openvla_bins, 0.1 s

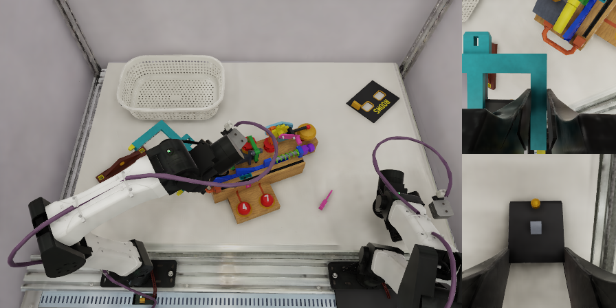R 487 201 965, 73 31 61, 6 86 -50, 62. L -81 43 819, 6 -13 99, 72 69 5, 18. Camera 958, -1 -50 -86

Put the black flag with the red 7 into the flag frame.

128 128 128 128 128 128 136 126 126 127 131 117 154 12
